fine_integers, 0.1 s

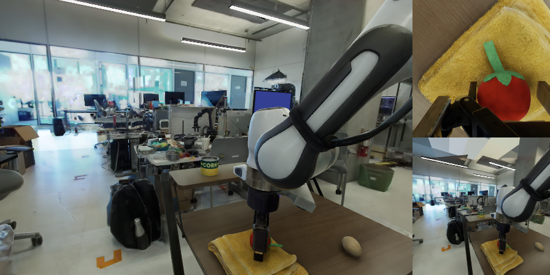R 621 225 34, -2 0 -100, -76 65 1, 72. Camera 270 535 395, 90 -40 -18, -40 -92 3
62056,22473,3444,12984,-28436,-85,7220

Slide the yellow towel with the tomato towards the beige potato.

63172,23306,1950,13026,-28606,-42,7226
